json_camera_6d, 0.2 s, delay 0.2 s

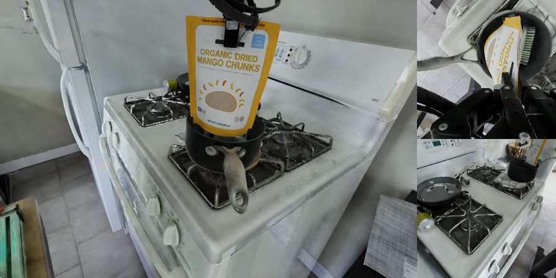R 36 -158 340, -4 85 53, 15 -51 84, 8. Camera 348, 4 -85 -53
{"arm": {"position": [0.036, -0.158, 0.340], "rotation": [-0.988, -0.115, 0.104, 0.149, -0.514, 0.845], "gripper": 0.008}}

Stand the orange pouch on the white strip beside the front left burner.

{"arm": {"position": [0.041, -0.189, 0.322], "rotation": [-0.987, -0.121, 0.103, 0.152, -0.516, 0.843], "gripper": 0.000}}
